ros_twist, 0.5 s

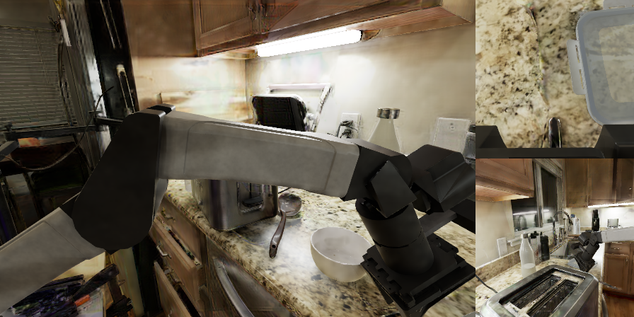R 509 -299 18, 47 -24 -85, -48 -88 -1, 35. Camera 171 -364 341, 58 76 -30, 79 -61 -3

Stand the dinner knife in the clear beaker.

twist: {linear: {x: 0.000, y: 0.000, z: 0.000}, angular: {x: 0.00, y: 0.00, z: 0.00}}
gripper: {position: 0.035}
